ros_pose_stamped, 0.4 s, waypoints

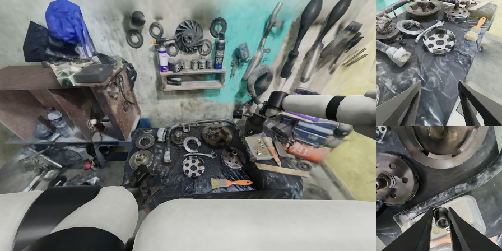R 547 -226 103, 8 17 -98, 93 -36 1, 23. L 308 187 74, 51 -72 -47, -81 -58 0, 55. Base. Camera 64 63 634, 71 1 -70, 1 -100 0
right_pose: {position: {x: 0.5473, y: -0.2260, z: 0.1026}, orientation: {x: -0.821, y: -0.564, z: -0.080, w: 0.048}}
right_gripper: {position: 0.0230}
left_pose: {position: {x: 0.3082, y: 0.1867, z: 0.0739}, orientation: {x: 0.764, y: -0.392, z: 0.456, w: 0.235}}
left_gripper: {position: 0.0554}
base: {forward: 0.0000, left: 0.0000, turn_left: 0.000}

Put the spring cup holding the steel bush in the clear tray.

right_pose: {position: {x: 0.5651, y: -0.2810, z: 0.0762}, orientation: {x: -0.824, y: -0.565, z: -0.040, w: 0.024}}
right_gripper: {position: 0.0172}
left_pose: {position: {x: 0.3089, y: 0.1865, z: 0.0744}, orientation: {x: 0.764, y: -0.390, z: 0.455, w: 0.240}}
base: {forward: 0.0000, left: 0.0000, turn_left: -0.001}
